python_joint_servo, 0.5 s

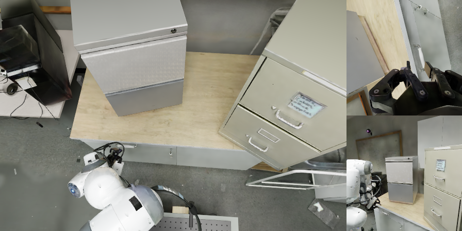R joints 14 18 26 -140 -91 138 51, 438 256 85, 60 -25 -76, -71 28 -65, 40. Camera 196 -58 1299, 36 3 -93, 6 -100 -1
arm.servo_j([0.251, 0.310, 0.450, -2.448, -1.583, 2.404, 0.887])
arm.gripper.move(0.040)

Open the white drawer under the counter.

arm.servo_j([0.394, 0.574, 0.432, -2.335, -1.786, 2.146, 1.140])
